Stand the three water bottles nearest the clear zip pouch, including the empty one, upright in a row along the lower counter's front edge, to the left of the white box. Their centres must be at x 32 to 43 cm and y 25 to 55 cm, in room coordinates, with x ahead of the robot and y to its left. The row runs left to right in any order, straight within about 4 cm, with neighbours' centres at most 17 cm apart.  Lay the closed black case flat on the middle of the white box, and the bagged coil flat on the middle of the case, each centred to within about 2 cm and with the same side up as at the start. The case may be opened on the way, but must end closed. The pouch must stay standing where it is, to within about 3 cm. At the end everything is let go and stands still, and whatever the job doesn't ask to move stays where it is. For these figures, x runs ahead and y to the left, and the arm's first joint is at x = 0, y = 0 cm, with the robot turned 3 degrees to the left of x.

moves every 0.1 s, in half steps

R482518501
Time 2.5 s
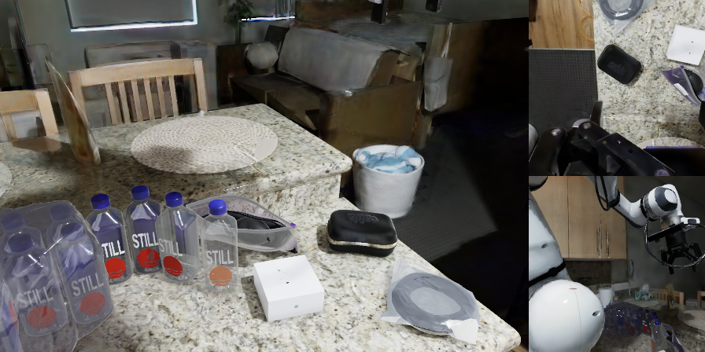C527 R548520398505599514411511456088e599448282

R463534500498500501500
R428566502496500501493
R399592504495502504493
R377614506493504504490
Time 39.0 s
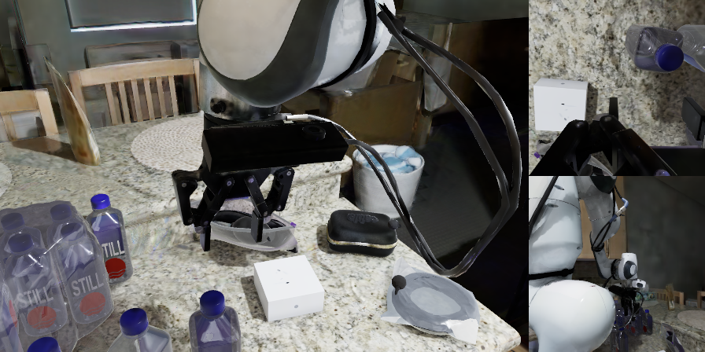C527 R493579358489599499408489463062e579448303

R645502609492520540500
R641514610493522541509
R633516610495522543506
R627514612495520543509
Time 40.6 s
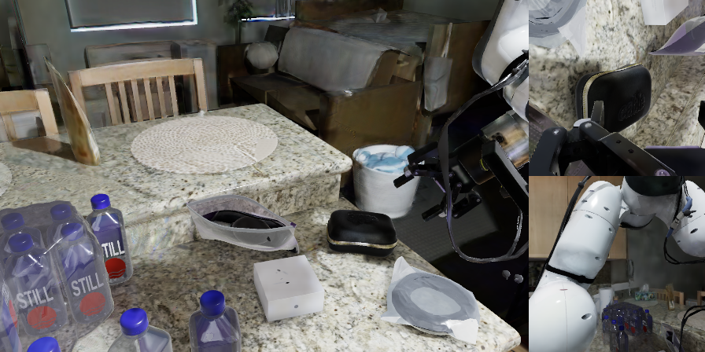C527 R567606419426567509434426510087e585466347

R535616580504502513500
R515576560505500511500
R501540548507498509500
R494516537508498506500
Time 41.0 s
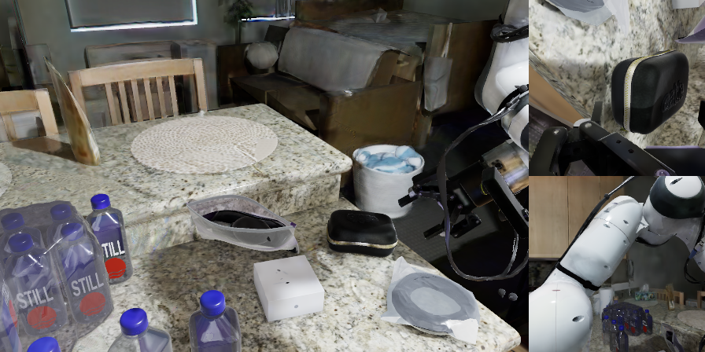C527 R572618424425565509436424512087e585477358

R490502532508498506500
R491498527508498506500
R492500523508498506500
R495504518507498504500
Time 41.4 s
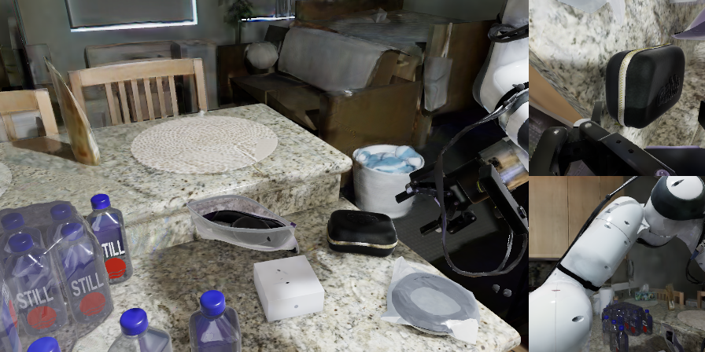C527 R571617426424564510437423510087e585478359

R499508511
R499508504
R501506502
hold
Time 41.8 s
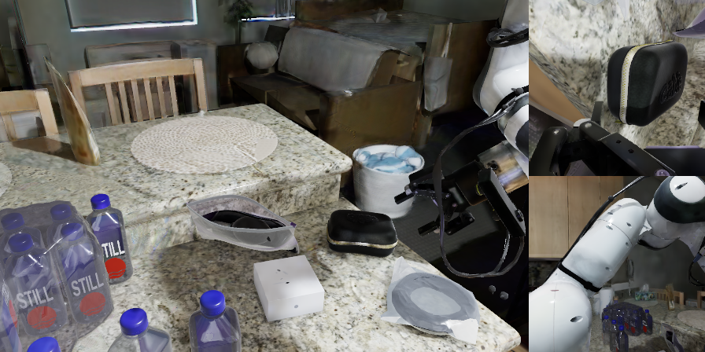C527 R571618427423563511438422508087e585479360

hold
R500496500
R499496498
R499496498
R499496498
R499496498
R499496498
R499496498
R487504499
R477514500
R463524502
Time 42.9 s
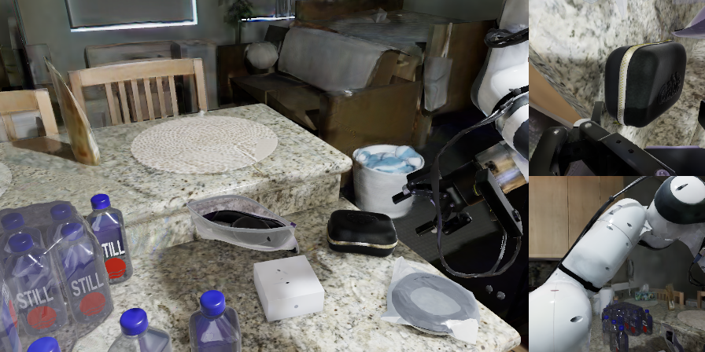C527 R569618428422562511439421508087e585480361

R455536504
R468538503
R472544504498502494500
R477544507500502494500
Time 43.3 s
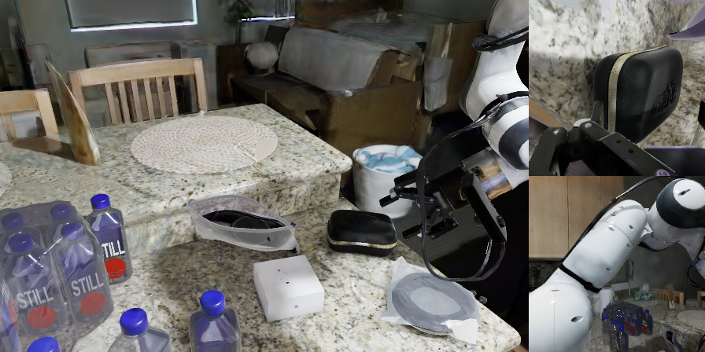C527 R563620428421560511441420509087e584481361

R482540509500502492500
R484540509500500492500
R486536508500500492500
R486534508500500492500
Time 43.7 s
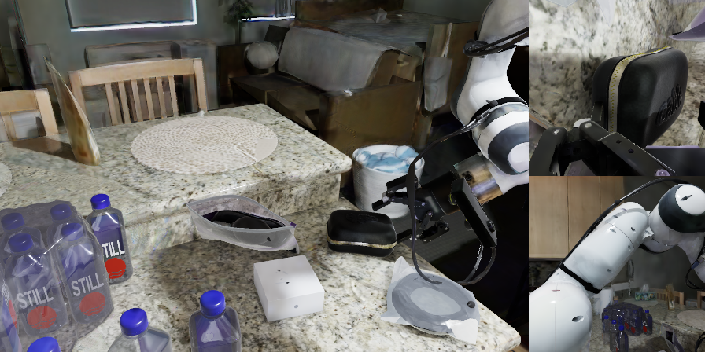C527 R559623428421560511441420509087e583483362

R488534508500500492500
R490532507500500492500
R491534507500500492500
R491536507500500494500
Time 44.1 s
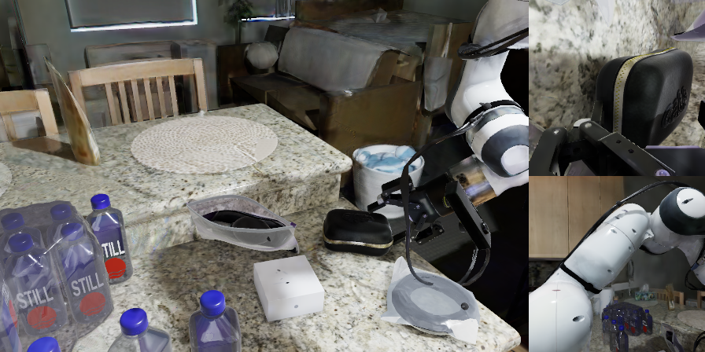C527 R557624428421560511440420509087e582484363

R493532506500500494500
R497530505500500492500
R502526506502500491500
R502524506502500491500
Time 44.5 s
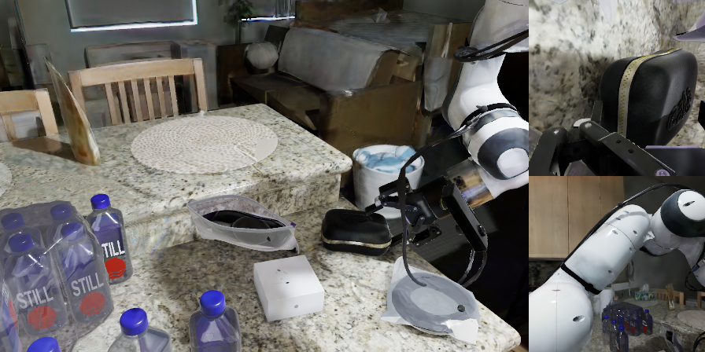C527 R557625429421560511440420509087e581485364

R504522505502500493500
R503522503500500494500
R501520502500500494500
R501514502
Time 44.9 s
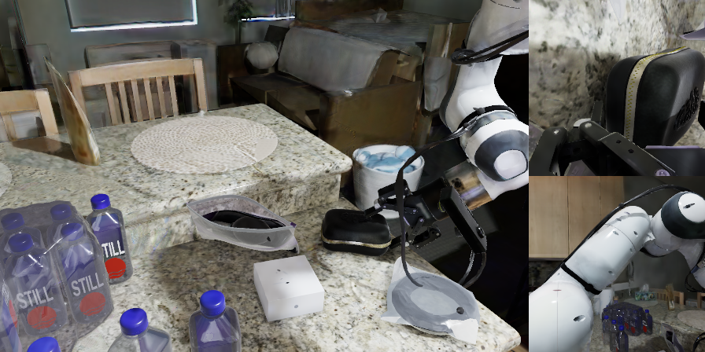C527 R557627429422562511439421509087e581486364

R501508502
R502504499
R504504499
R504504499
R504504499
R504504499
R504504499
R504504499
R504504499
R504504499
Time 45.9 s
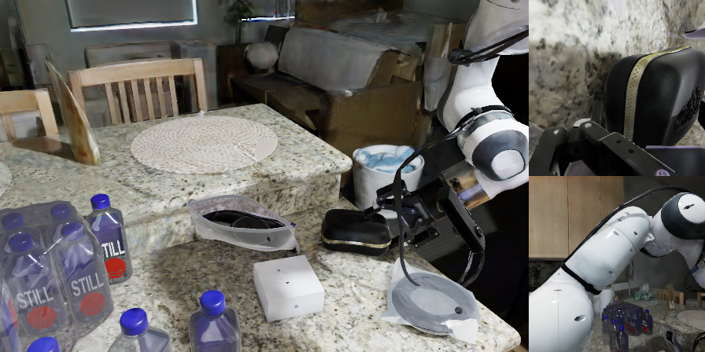C527 R556628429423562511438422509087e580486364

R502506499500500500463
R499508498500500500463
R499508498500500500465
R493504498500498500476
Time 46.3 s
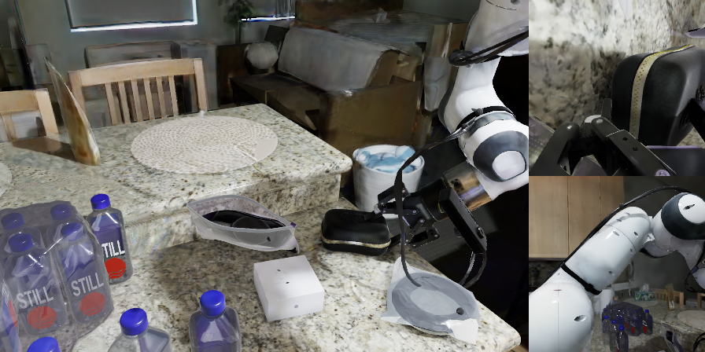C527 R557628429423563512438422509073e580486364

R495492497500498506477
R497480497501498510477
R501466498502498516477
R503450497502498522490
R505426496503498524490
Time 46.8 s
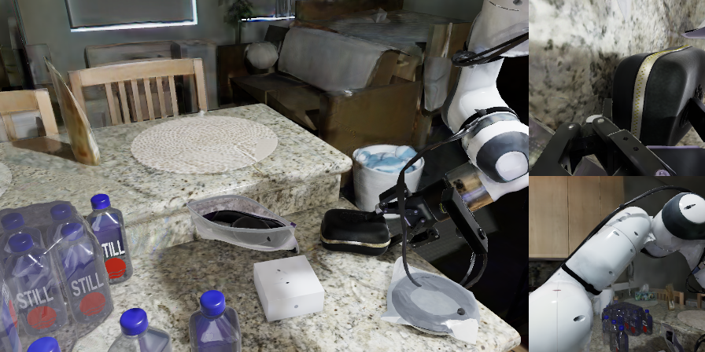C527 R558627429421561512440420509070e581486364

R506406498503498524479
R501396498504498520481
R495388495502496516483
R490400493501496512484
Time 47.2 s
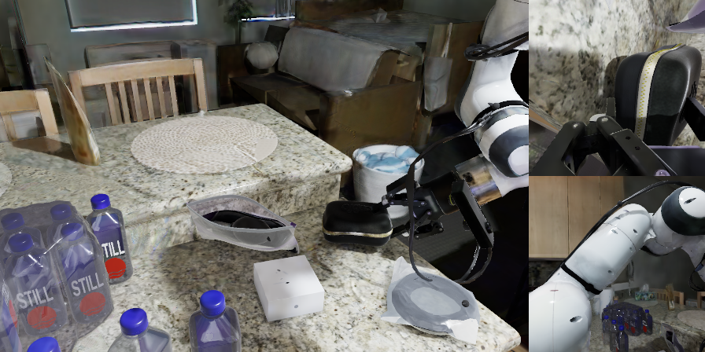C527 R560622431419557513444418508066e584484364

R487416485499496513484
R488430480497498511490
R490442478497498511490
R490446480497498511490
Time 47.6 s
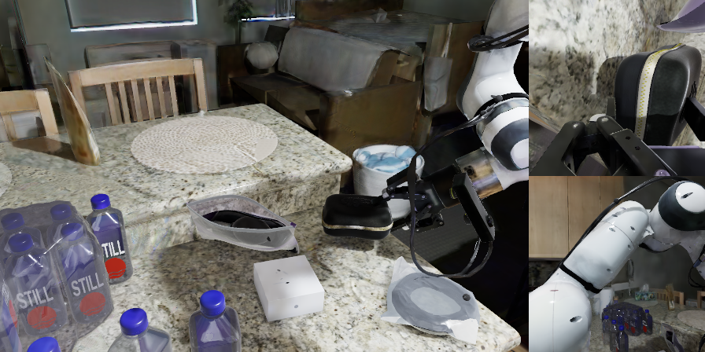C527 R559619431418556513444417507066e584482362

R491446482497498511490
R492446488496498509490
R496454495498500507490
R498468501
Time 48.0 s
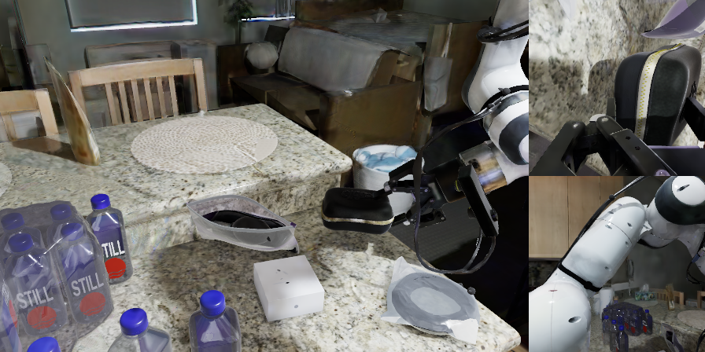C527 R559613429416553512447415508066e585479360

R498486501
hold
R496510499
R496512501
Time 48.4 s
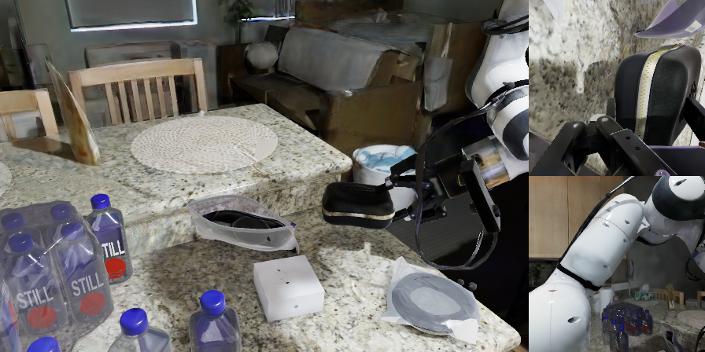C527 R558611428416552512448415508066e586477359

R499512504
R502510506
R504510505
R502510508
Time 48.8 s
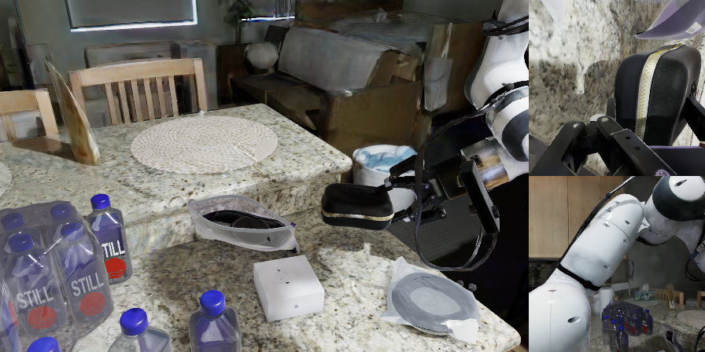C527 R558611428416552512448415508066e586477359

R502508508
R500506508
R500504508
R500502506
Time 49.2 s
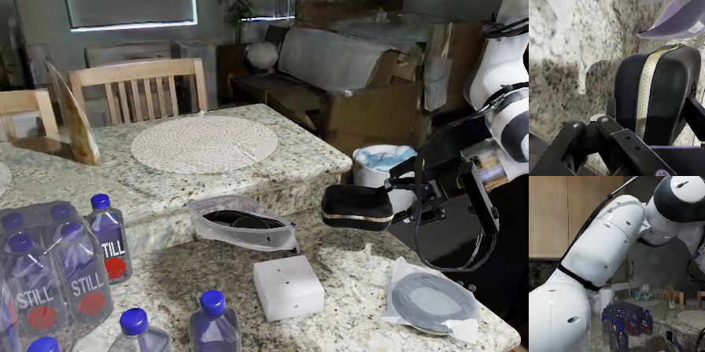C527 R558612429416553512448415508066e586478359

hold
hold
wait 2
R496498487502496499490
R492494473502492499490
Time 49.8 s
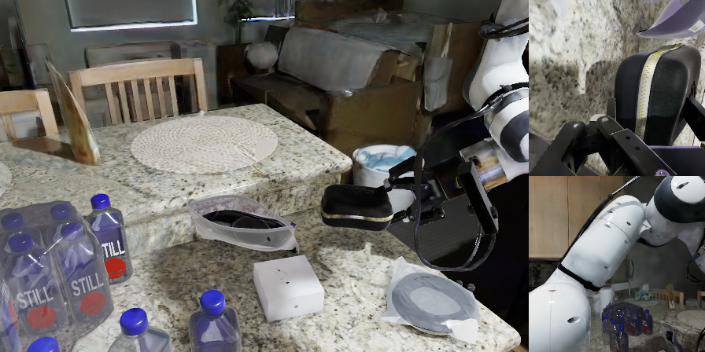C527 R558612429416553511448415508066e586478360

R482492443502480499490
R476490415501470498490
R465488383502458499490
R456482361502448501490
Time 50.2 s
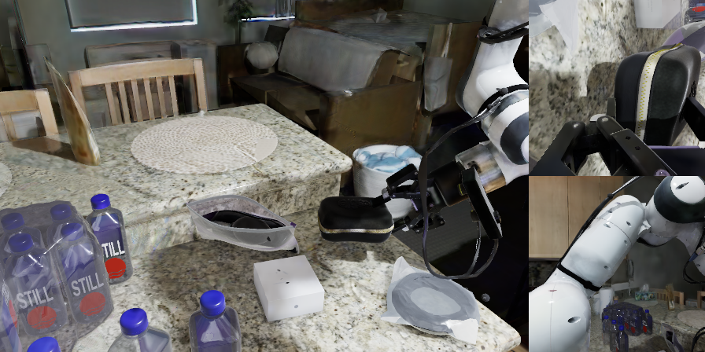C527 R555614419416554499446416501066e585478359

R449478363502446501490
R445476372502446501490
R442476396502450501490
R441476415503456503490
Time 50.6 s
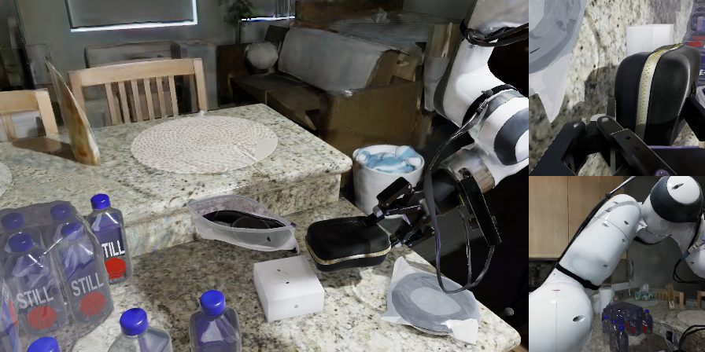C527 R548613404419554478448416488066e582476357

R433478432503462503490
R427480442503468503490
R417482455502478501490
R411484463502484501490
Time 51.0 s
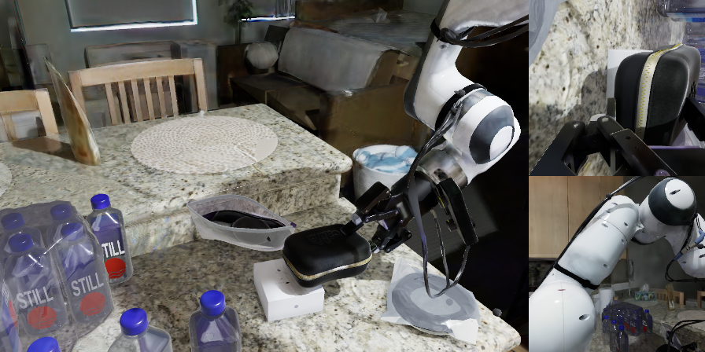C527 R536612397422553467451415480066e578476356

R421488477502492499490
R430492489
R445494497
R454494500
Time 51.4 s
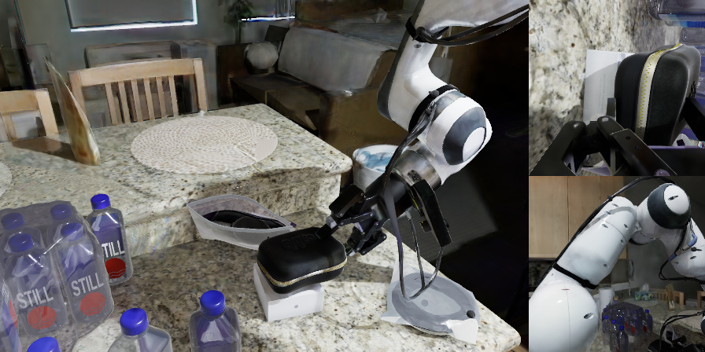C527 R526612395423552464453415477066e574476355

R469500500
R482504501
R490508501
R494512500
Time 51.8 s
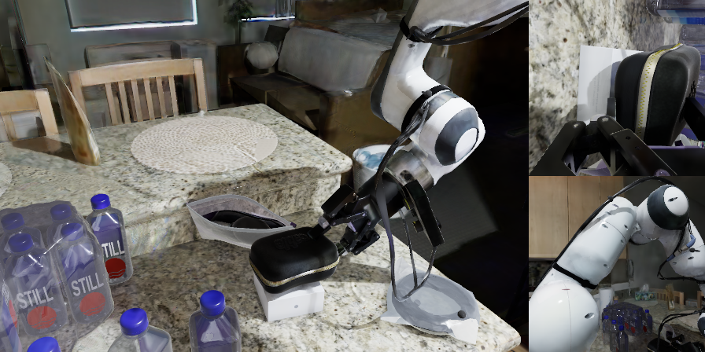C527 R523612395423552464453415477066e573476355

R496516499
R496518499
R494520500
R494518502
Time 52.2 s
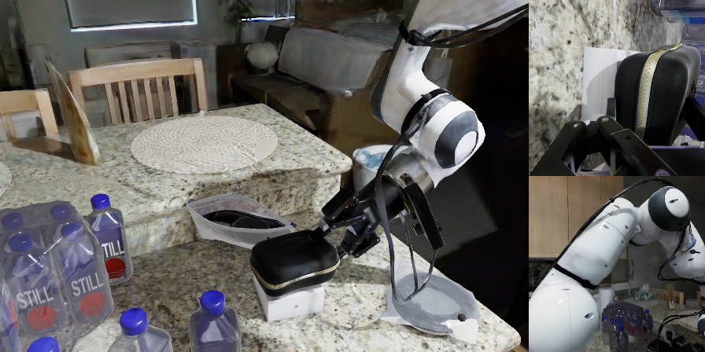C527 R523614394423553464452415478066e573477356

R494516502
R494512502
R494508502
R494506502
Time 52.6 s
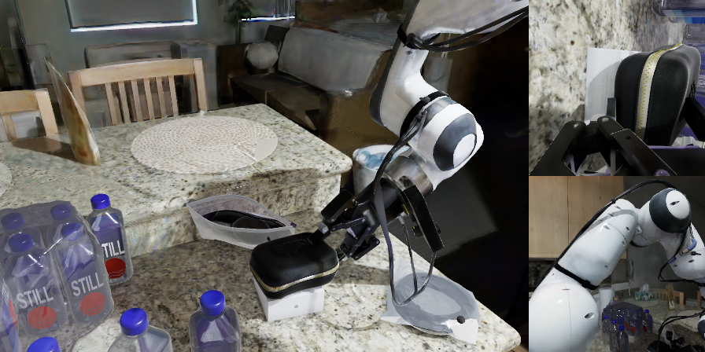C527 R523615395423553464452415479066e573477356

R494504502502502499514
R496502499502500499507
R498498499502500499514
R502494499502498499507
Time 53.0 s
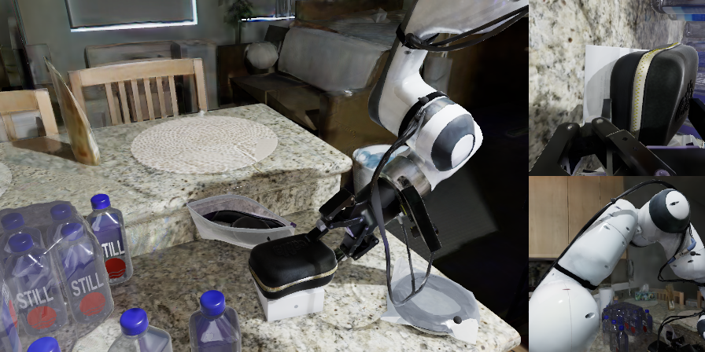C527 R522615395422553465452415479076e573477356

R504494499501500498507
R506494500
R508496498
R508496498
R508494498
R508494498
R506494498
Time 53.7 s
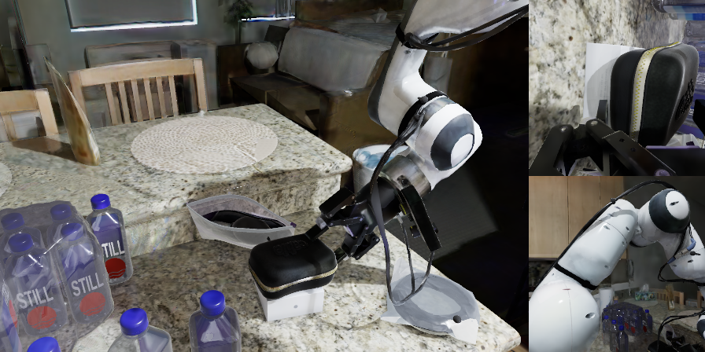C527 R523615395423553465452415478080e572477356

R505494496
R503496495
R502496493
R502498493
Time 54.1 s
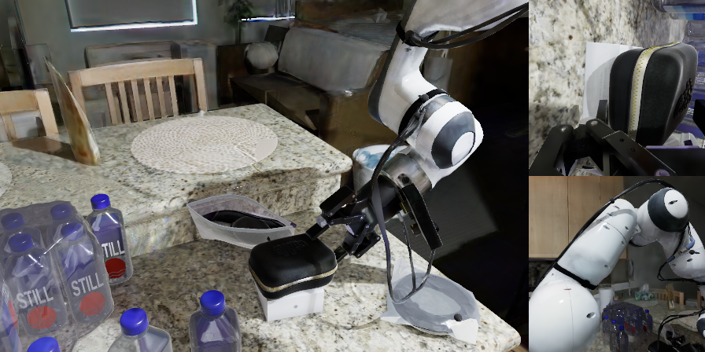C527 R523614395423553466451416478080e572477355

R503500495
hold
hold
hold
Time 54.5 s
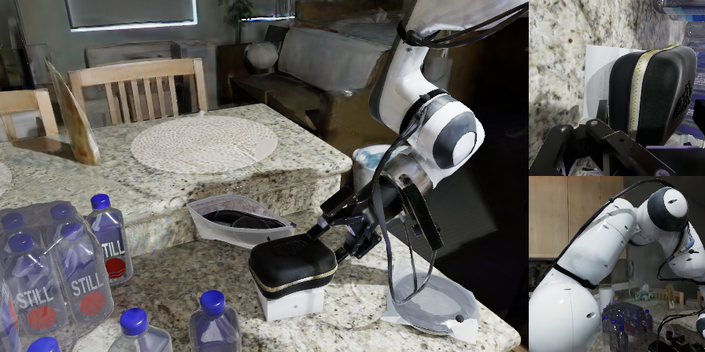C527 R523614395423554466451416478080e573476355

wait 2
R517490510
R536482517
R569466530
R594450538499498498500
R617452525506500484500
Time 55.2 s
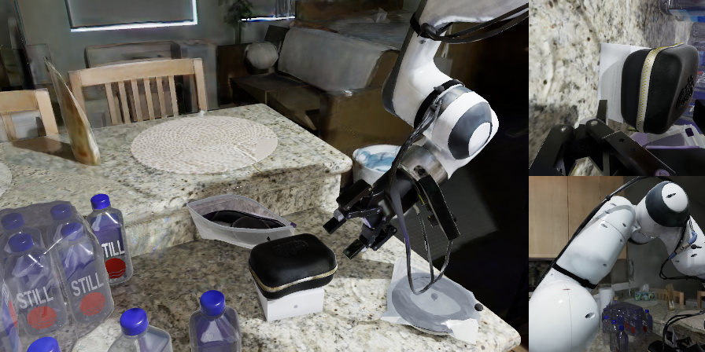C527 R533612399425557467448418477080e575474353

R631460509514502467500
R630476482519502451492
R624486461524502439492
R616492447527502434490
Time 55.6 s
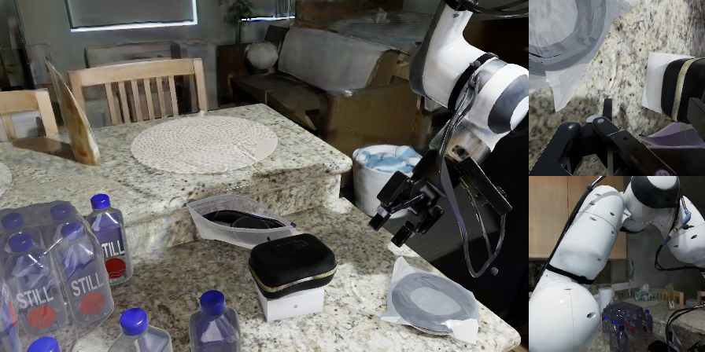C527 R555610400442577475429437470071e579465345

R612492441529502432500
R614494439529502432493
R616494440529504432500
R615512445528504436494
